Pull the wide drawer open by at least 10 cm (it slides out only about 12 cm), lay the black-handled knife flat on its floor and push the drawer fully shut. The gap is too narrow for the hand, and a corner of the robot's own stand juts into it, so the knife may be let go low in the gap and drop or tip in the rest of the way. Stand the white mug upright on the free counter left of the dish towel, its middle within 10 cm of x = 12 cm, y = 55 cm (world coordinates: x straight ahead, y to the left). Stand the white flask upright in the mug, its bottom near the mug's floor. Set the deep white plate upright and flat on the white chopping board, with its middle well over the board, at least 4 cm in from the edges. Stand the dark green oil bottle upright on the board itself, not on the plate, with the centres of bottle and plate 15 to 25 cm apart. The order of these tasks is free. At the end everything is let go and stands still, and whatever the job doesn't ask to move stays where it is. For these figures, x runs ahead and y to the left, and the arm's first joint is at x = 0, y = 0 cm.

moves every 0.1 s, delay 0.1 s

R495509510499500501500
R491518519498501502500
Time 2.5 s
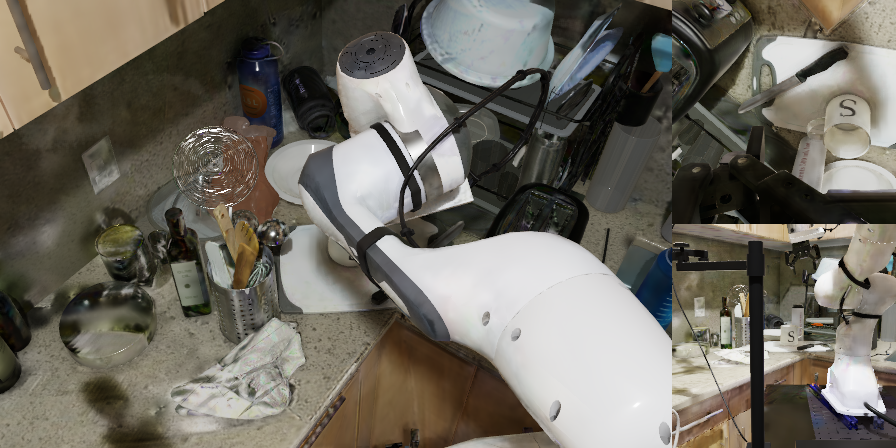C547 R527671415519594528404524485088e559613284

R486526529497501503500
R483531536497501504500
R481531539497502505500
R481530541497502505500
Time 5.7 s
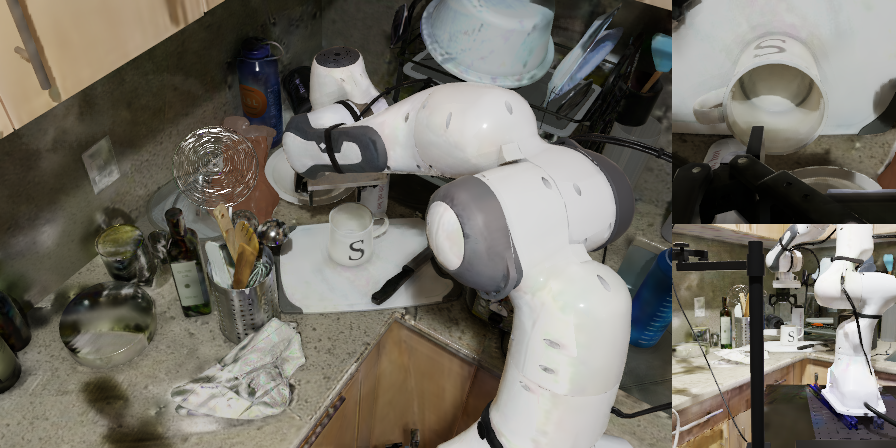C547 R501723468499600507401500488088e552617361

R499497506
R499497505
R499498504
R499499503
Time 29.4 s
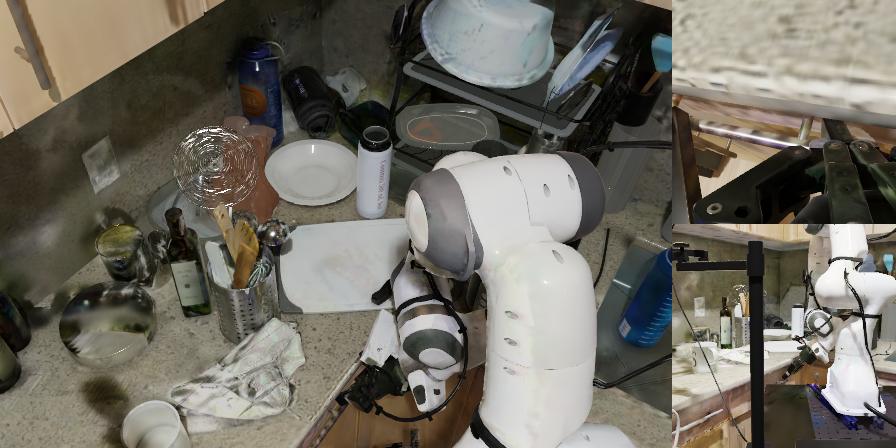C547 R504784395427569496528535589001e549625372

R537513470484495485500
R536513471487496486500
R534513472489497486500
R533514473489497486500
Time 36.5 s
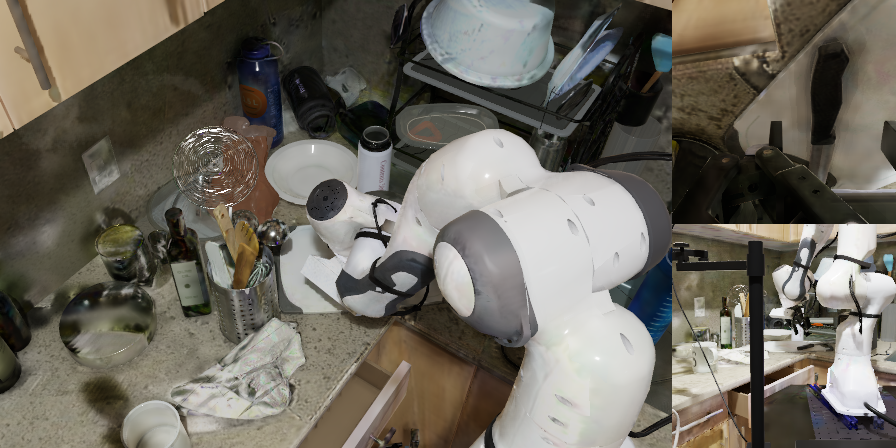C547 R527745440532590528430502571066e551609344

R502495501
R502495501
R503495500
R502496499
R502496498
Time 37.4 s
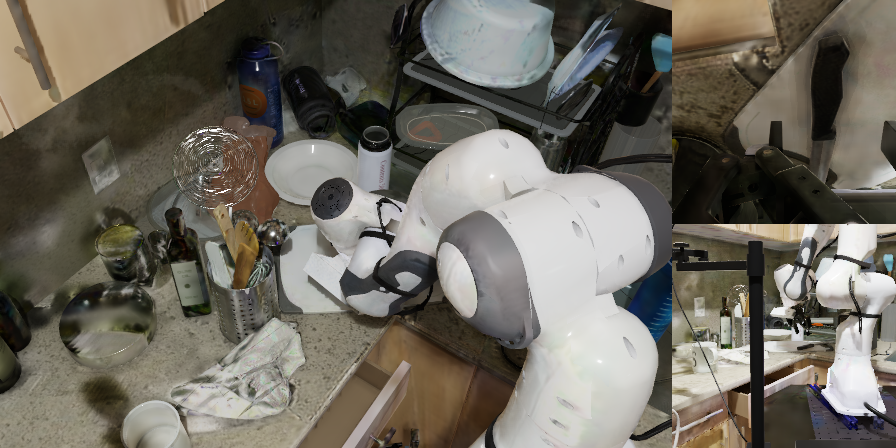C547 R527744440530591529430500571066e552609343

hold
hold
hold
hold
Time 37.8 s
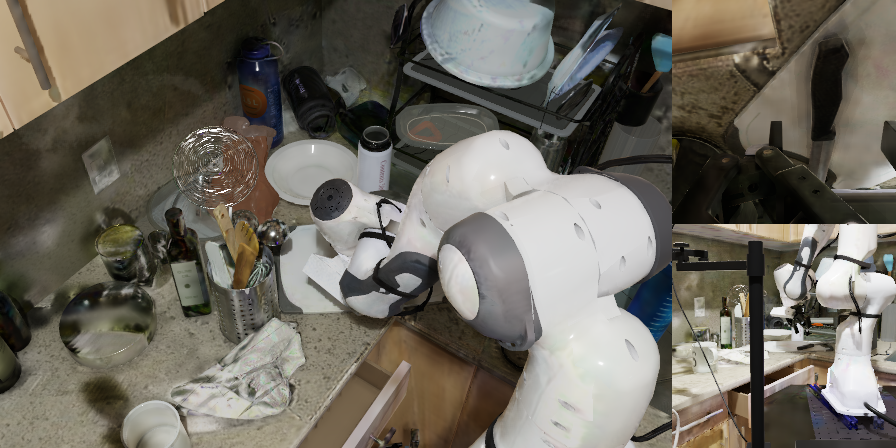C547 R527743440530591530430500571066e552609343

R498514500500500500483
R496528499500501500483
R495539499500502500485
R495547501
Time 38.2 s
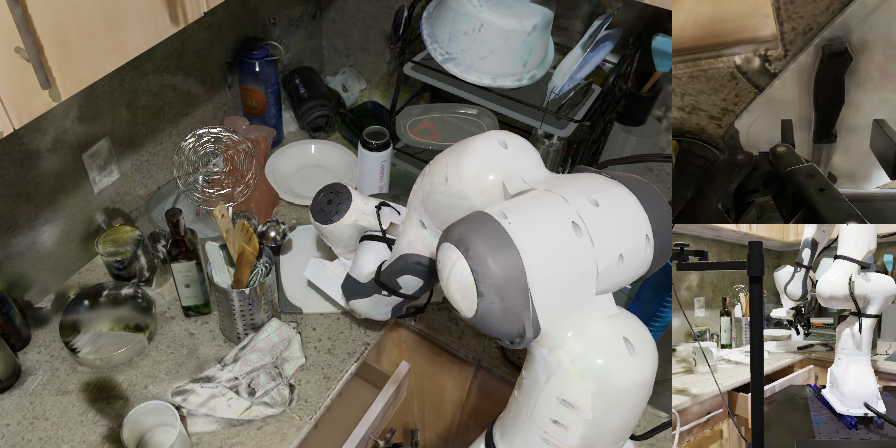C547 R527746439531590530429501570051e552609345

R497547504
R499544509
R500531512
R499520513
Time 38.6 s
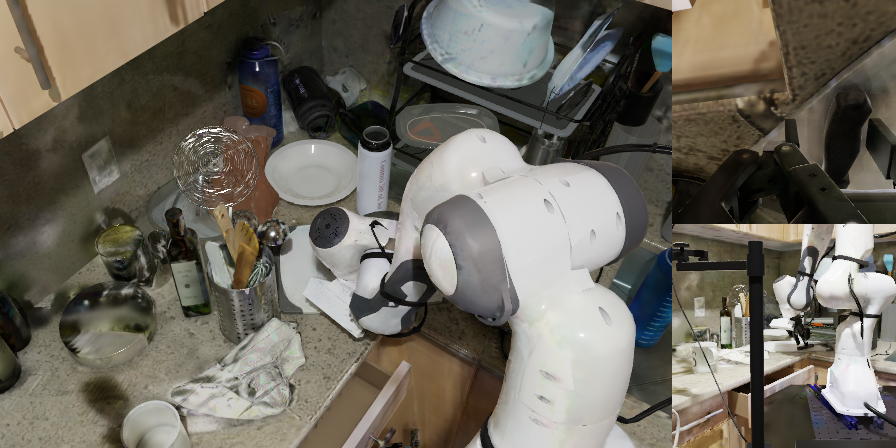C547 R527757437531591529429502570049e549612352

R499512511
R498507510
R498505509
R499505508
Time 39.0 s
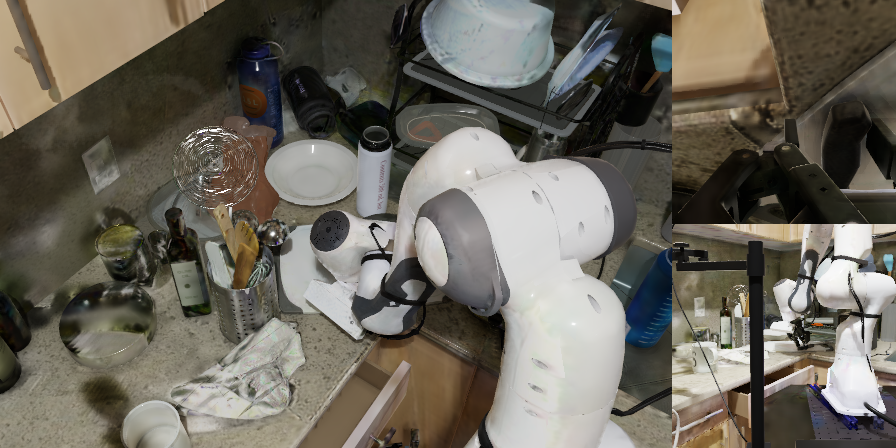C547 R527760438531591529429502571049e548614355

R499505507
R499505505
R498503502500500500460
R497501500500500500460
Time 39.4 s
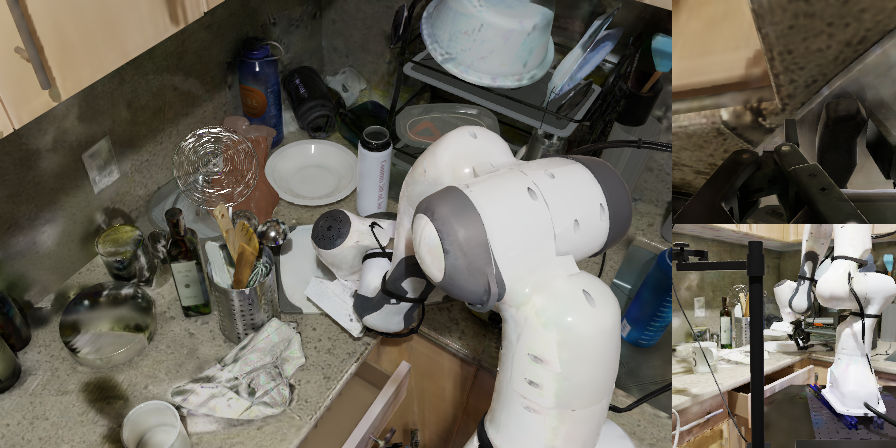C547 R527761440531591529431501572048e548615357

R498499499500500500460
R500499498500500500464
R502500497500500500473
R502500497500500500474
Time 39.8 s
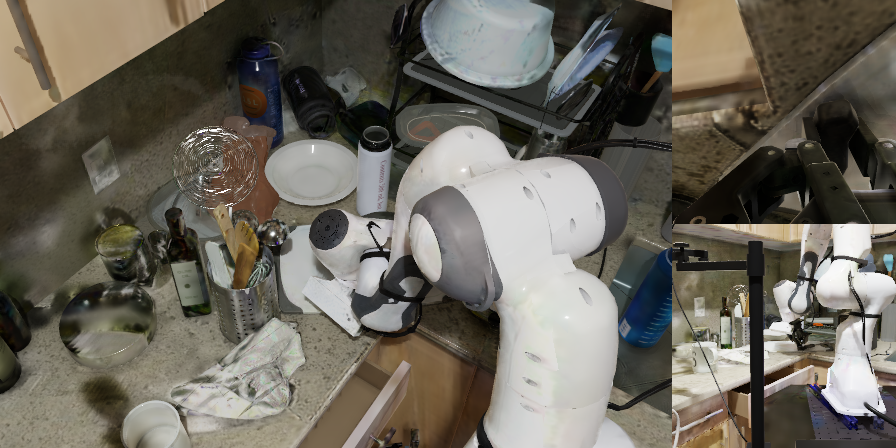C547 R526761441530591530430500572026e547615357

R502500497500500500474
R502500497499500500474
R502500497
R502500497
R502500497
R502500497
R499490496
R497479496
R494469496
R492459497
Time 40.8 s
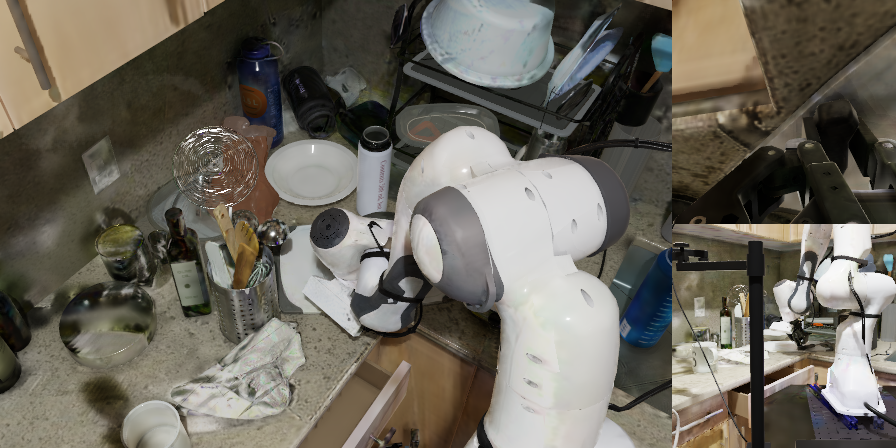C547 R526760440530591528431500572026e548614356

R494463498
R497472497
R499482497
R500489497
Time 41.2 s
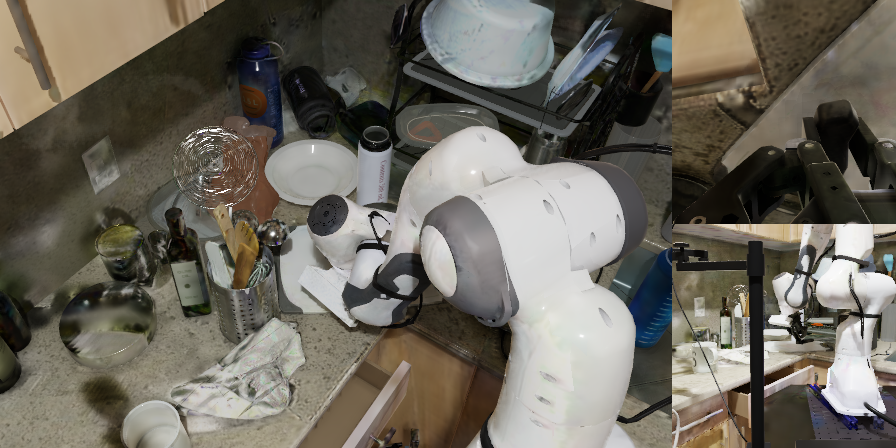C547 R524753440529591529431499572026e549612351

R500491499
R499491500
R499491501
R499492502
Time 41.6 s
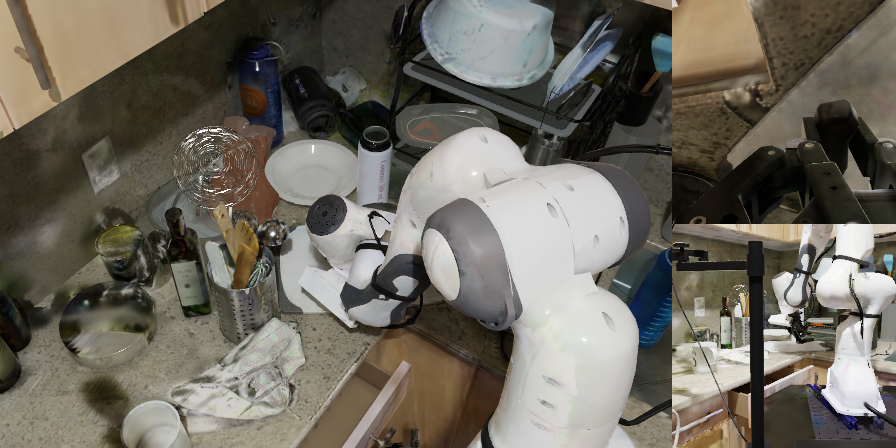C547 R525752439530591528431500572026e549611350

R500495503
R500498503
R501501503
R500502502
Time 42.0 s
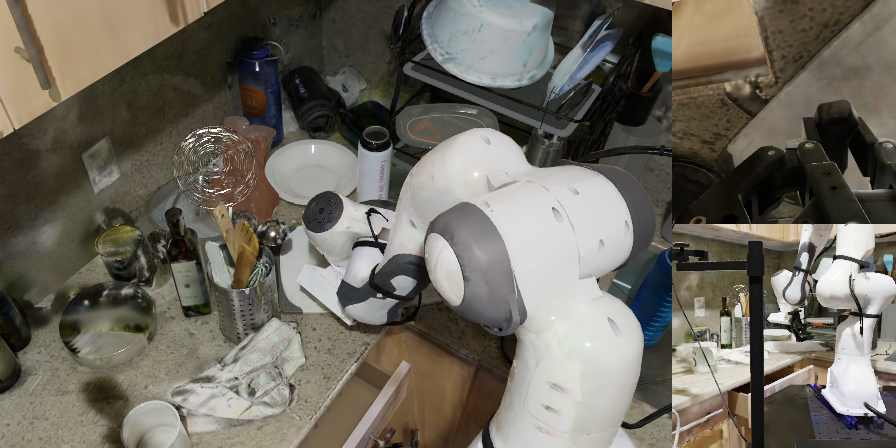C547 R524750439531591529430501572026e550611348

R500502502
R499502502
R499502502
R499502501
R499502501
R499502501
R499502501
R499502501
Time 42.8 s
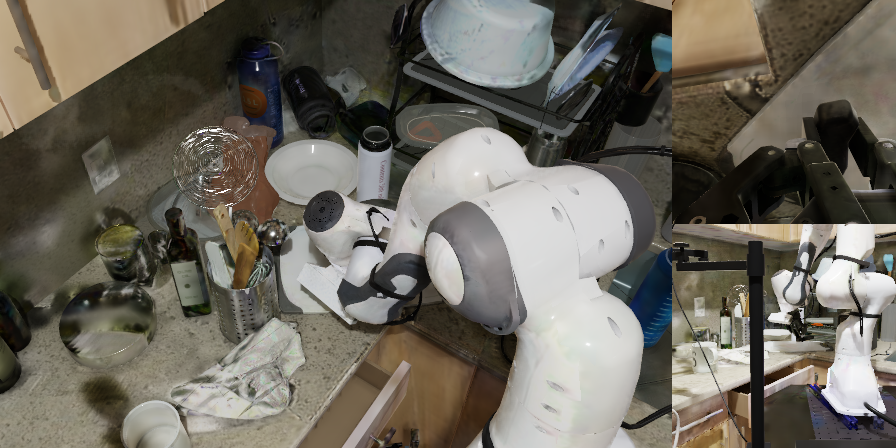C547 R525750439531591529430501572026e550611349

hold
hold
hold
hold
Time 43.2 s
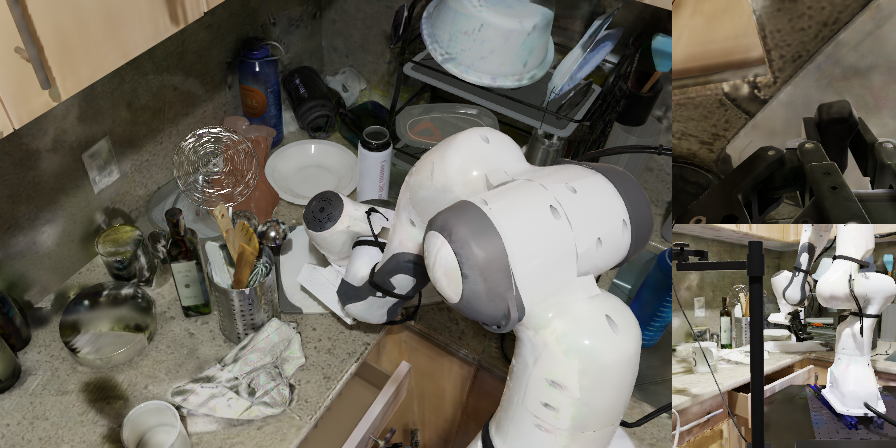C547 R524751440531591529430501572026e550611349

hold
R503492490498496502490
R507485480496491503490
R511477469494487505490
R514470461493484507490
R516466455493483508490
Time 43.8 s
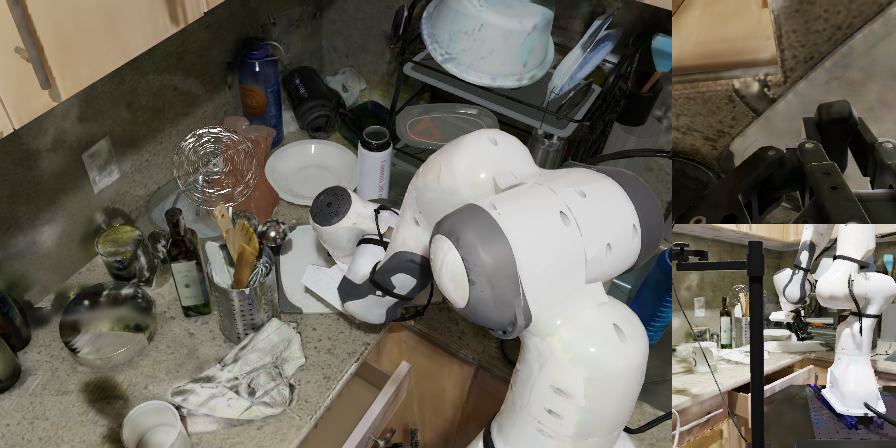C547 R526749437527593525425504566026e551609345

R517465452493482508490
R517465451493481507490
R518467452493480507490
R517468451492479506490
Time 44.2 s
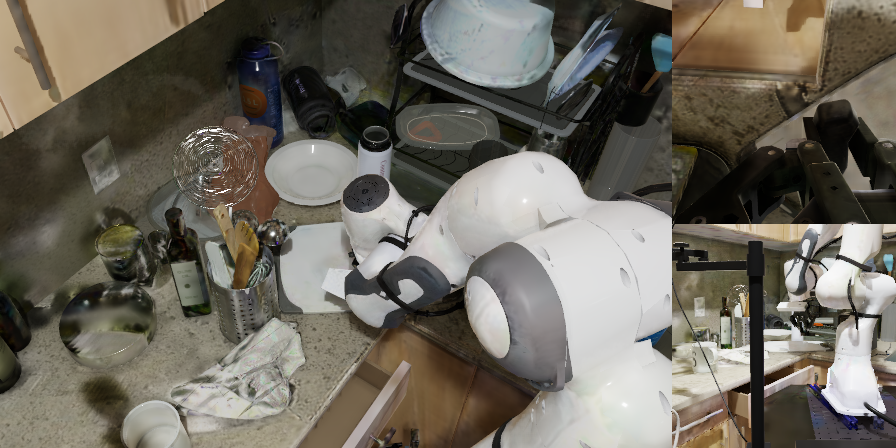C547 R530740426517596520414505551026e557606329

R516469449490478504490
R514471449489477503490
R513472450488476502490
R512475453488476502490
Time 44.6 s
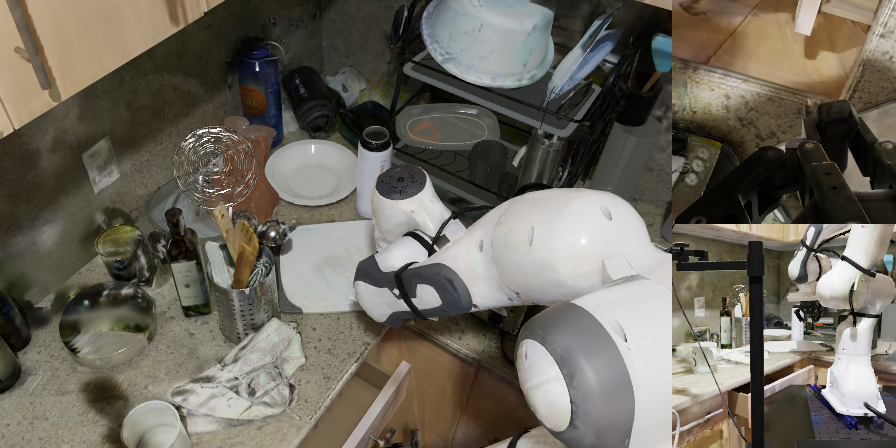C547 R535732415512599512405508531026e565605314

R511477455488476501490
R510479457488476501490
R509481458487476500490
R509482459487476500490
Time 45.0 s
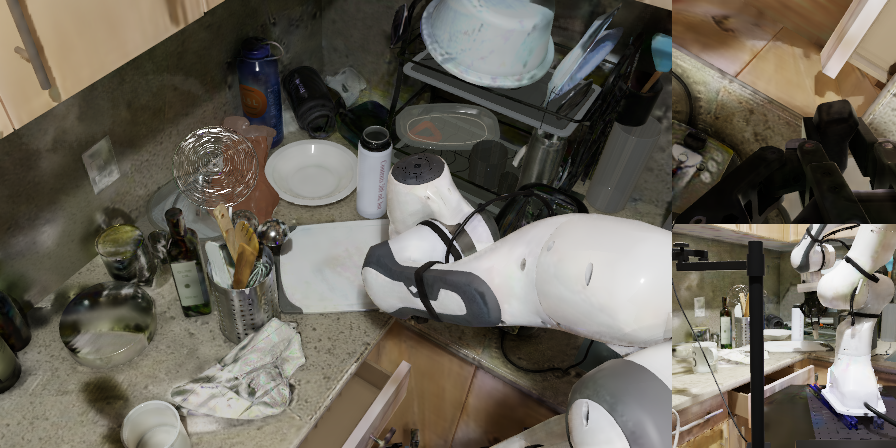C547 R540725404512599502401512506026e572607303

R509482460487477500490
R509481462487477501490
R509480463487477501490
R509479464487477501490
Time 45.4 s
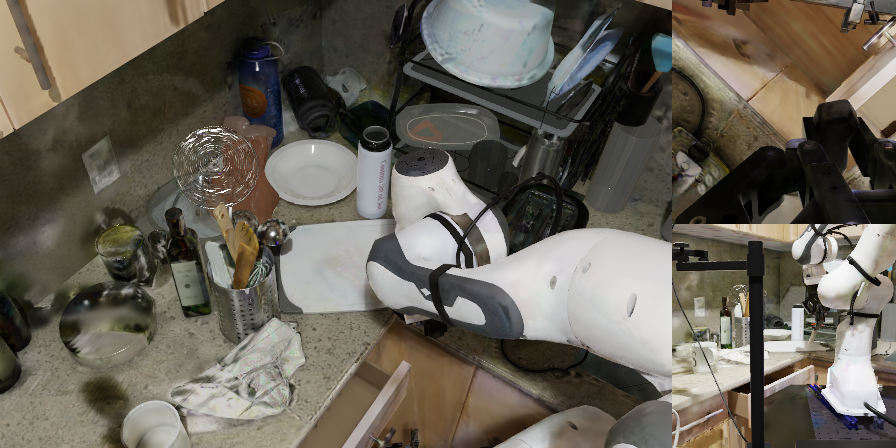C547 R543721394516598492403514480026e577610297

R509478465487476500490
R510478465487476500490
R510478466487476500490
R508484477492484500490
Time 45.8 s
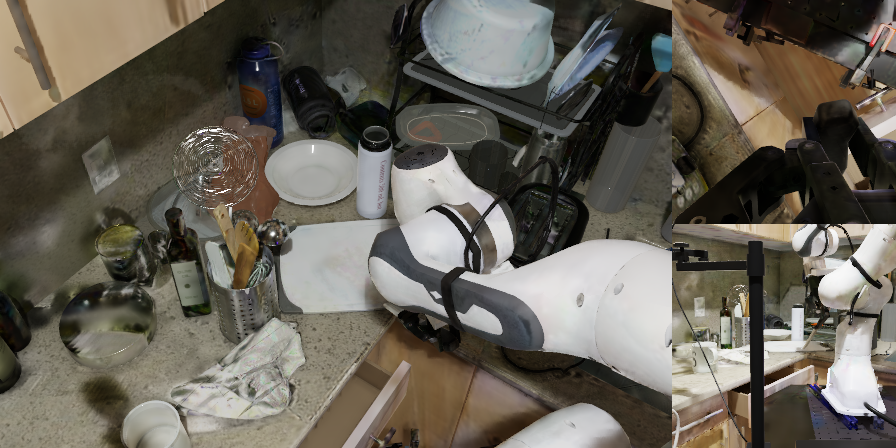C547 R547715383521596482411512456026e582613292

R508486479493485500490
R508487481493486500490
R509488481493485499490
R508490487495489500490
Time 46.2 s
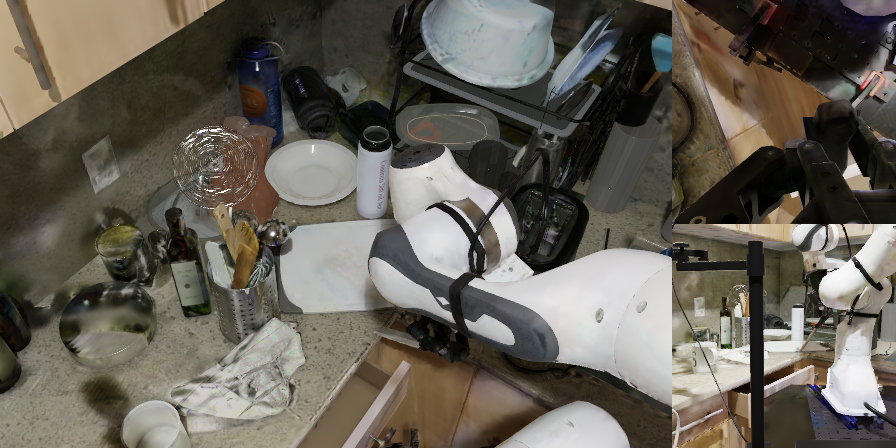C547 R549711377525594478419507441026e585615289

R507491489496491499490
R508492491496492499490
R508492491497492499490
R507492492497492499490e517507501
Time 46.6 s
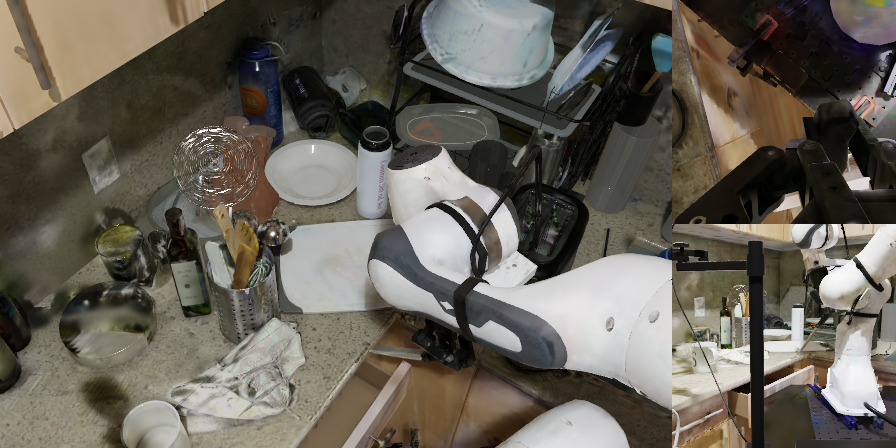C547 R550709373528593475425504434026e587616288

R507492493497492499490
R507492493497493499490
R507493494498493499490
R506494496499495500490
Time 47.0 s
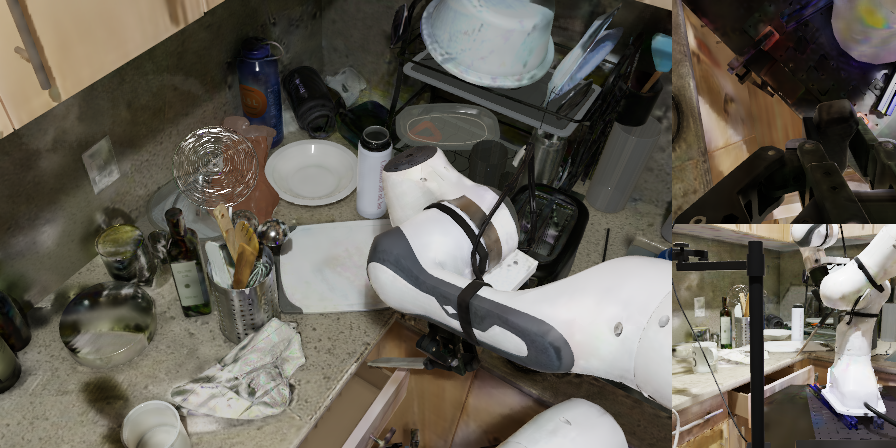C547 R551707370530592474430503429026e589617288

R506496498
R505497500
R505498501
R505498501
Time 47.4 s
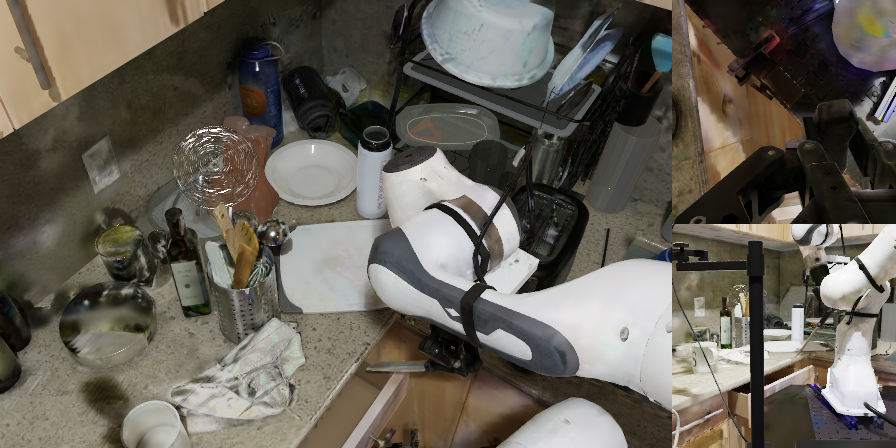C547 R551706369531591474432502427026e590618288

R505499501
R503499500
hold
hold
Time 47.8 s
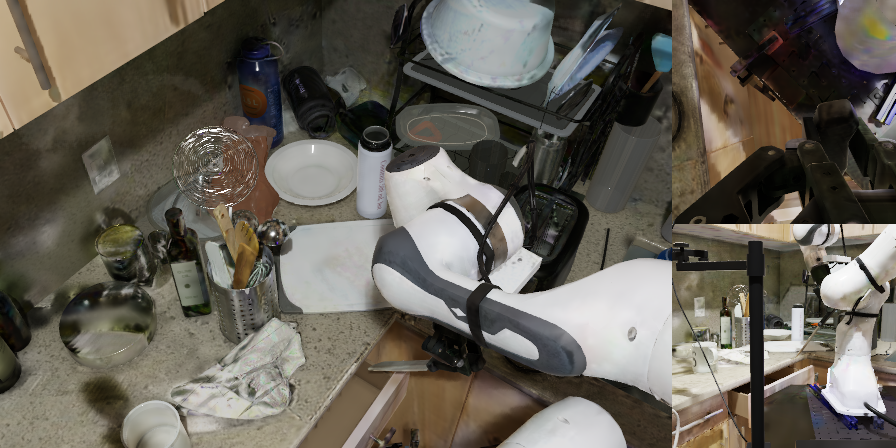C547 R552706370531591474433502426026e592618288

hold
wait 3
R500512506497499497490
R500523513494496496490
R497536517493496496490
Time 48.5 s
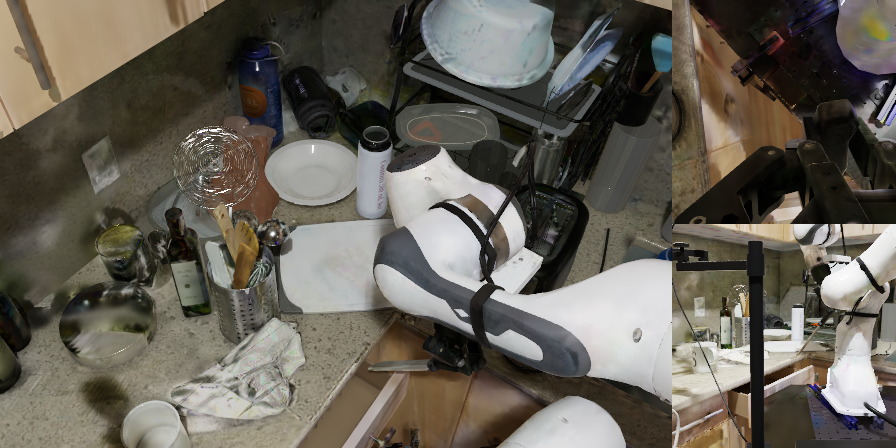C547 R553706370532591474434502425026e592618289

R492546520493496498490
R488551519494497501490
R487553517496498503490
R486552515497500506490
